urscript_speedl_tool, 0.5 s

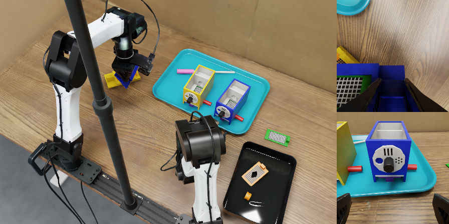R 148 1003 612, 56 27 78, 81 0 -58, 89. L -156 923 785, -3 99 -11, -24 -11 -96, 26. Camera 1067, -1 83 56, 100 1 0

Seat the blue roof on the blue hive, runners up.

speedl(in_tool([0.000, 0.000, 0.000, 0.00, 0.00, 0.00]), a=5) # right
rq_move(0) # right
speedl(in_tool([0.136, -0.014, -0.018, -0.03, 0.43, 0.19]), a=5) # left
rq_move(255) # left
